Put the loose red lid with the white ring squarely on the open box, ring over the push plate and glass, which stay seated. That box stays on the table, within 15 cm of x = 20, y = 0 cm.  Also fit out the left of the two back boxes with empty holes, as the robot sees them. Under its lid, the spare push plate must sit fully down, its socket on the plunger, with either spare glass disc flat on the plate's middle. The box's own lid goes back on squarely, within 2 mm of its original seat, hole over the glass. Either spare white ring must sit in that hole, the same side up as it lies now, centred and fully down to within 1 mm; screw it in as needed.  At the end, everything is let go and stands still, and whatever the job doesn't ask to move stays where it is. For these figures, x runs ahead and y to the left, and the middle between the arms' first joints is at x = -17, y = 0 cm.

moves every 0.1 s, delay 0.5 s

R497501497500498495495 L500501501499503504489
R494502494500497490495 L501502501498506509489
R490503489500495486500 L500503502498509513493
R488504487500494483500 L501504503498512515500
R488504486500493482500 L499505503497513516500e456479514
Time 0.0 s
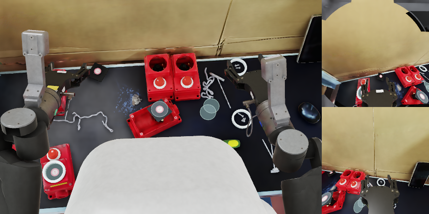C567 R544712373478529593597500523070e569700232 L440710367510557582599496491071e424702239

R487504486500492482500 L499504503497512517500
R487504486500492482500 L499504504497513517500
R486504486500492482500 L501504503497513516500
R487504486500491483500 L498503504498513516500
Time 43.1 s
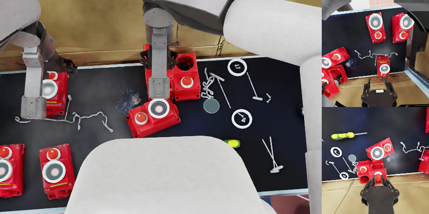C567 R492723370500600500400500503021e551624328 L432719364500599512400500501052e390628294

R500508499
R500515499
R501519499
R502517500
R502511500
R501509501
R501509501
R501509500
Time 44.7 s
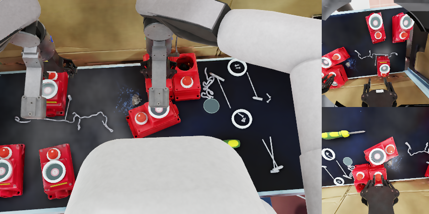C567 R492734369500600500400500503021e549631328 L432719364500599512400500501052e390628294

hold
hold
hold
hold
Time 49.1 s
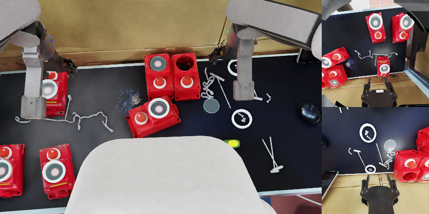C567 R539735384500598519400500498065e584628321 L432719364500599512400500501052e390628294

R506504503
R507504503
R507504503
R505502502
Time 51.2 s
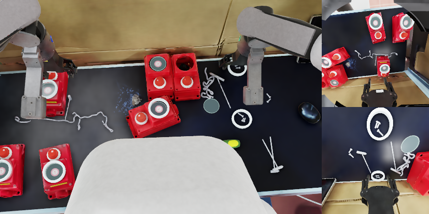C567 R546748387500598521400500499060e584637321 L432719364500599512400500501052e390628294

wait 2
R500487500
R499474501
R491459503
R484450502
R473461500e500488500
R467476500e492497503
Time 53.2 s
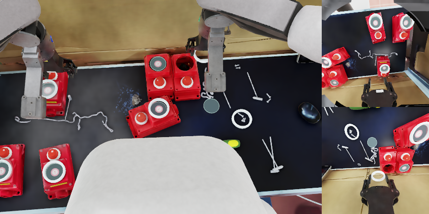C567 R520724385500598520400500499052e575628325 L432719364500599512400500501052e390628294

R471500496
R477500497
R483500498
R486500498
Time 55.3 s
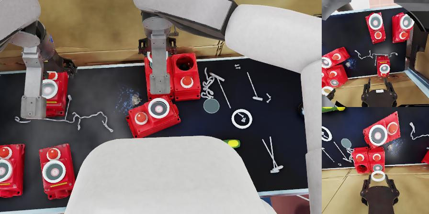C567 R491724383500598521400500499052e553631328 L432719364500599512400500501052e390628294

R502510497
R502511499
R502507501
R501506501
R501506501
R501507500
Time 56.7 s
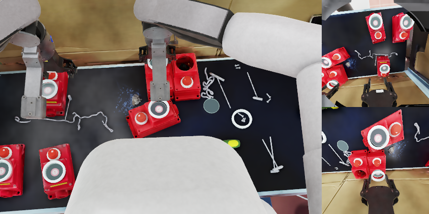C567 R491731382500598521400500499052e553634328 L432719364500599512400500501052e390628294

R501501501500504500490
R501502501500508500490
R500502500500512500490
R500502499500514500490
R500502498500515500490
R500502498500515500490
R499502499499511500490
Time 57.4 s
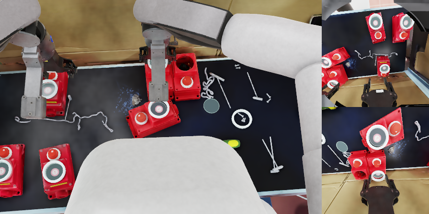C567 R491731382501598521400500503052e552635328 L432719364500599512400500501052e390628294

R499502499499508500490
R500502499500504500490
R500501498
R500501498
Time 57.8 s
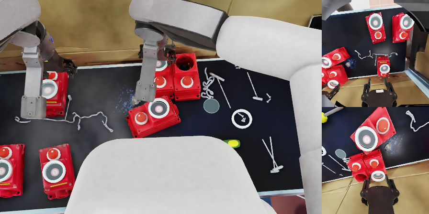C567 R492732382505598521403500524052e550637328 L432719364500599512400500501052e390628294

hold
hold
hold
hold
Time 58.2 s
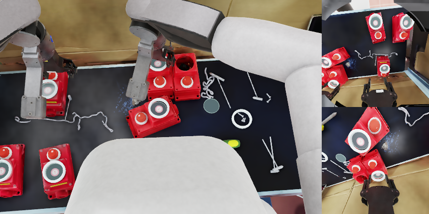C567 R491732382507598520406500533052e549638328 L432719364500599512400500501052e390628294

hold
R500501499499500500514
R500501499499500500512
R500501499500500500508
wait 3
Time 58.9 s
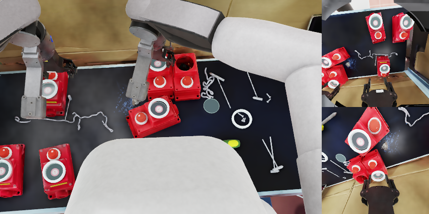C567 R491732382507598520406500533053e549638328 L432719364500599512400500501052e390628294

R501488500
R501476500
R503464494
R506460486
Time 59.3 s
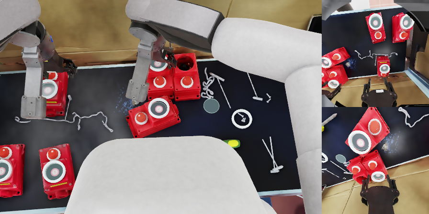C567 R491733382507598520406500533062e549637328 L432719364500599512400500501052e390628294

R507467485e516468499
R506475488e510469497
R506485496
R503493501
hold
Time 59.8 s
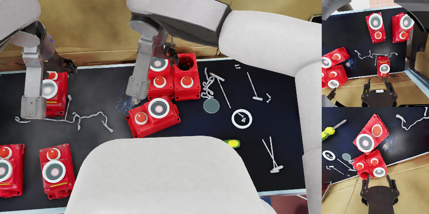C567 R493723379508598519406501533062e552632328 L432719364500599512400500501052e390628294

hold
hold
hold
hold
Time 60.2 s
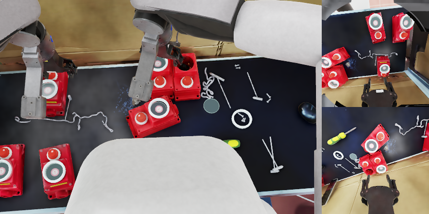C567 R494715374507598520406500533062e557623328 L432719364500599512400500501052e390628294

hold
hold
hold
hold
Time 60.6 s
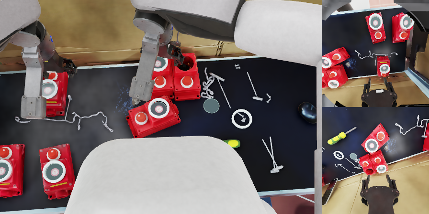C567 R495715375507598520406500533062e557623327 L432719364500599512400500501052e390628294

hold
hold
hold
hold
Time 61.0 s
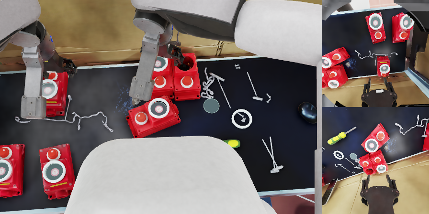C567 R495715375507598520406500533062e557623327 L432719364500599512400500501052e390628294

hold
hold
hold
hold
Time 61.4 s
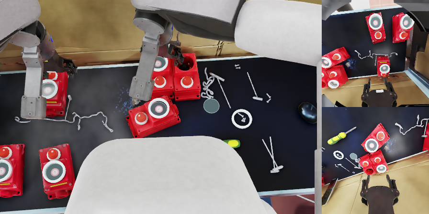C567 R495715375507598520406500533062e557623327 L432719364500599512400500501052e390628294

done
